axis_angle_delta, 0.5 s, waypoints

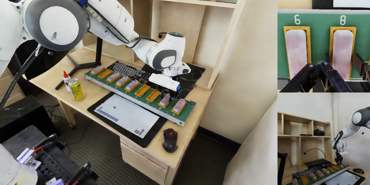R 681 -221 67, -1 0 -100, 0 100 0, 46. Camera 86 -468 632, 62 45 -64, 58 -81 -1

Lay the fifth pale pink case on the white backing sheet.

position: 0.1 0.1 0.0; rotation: 0.79 -0.58 -0.21 0.1; gripper: 0.6
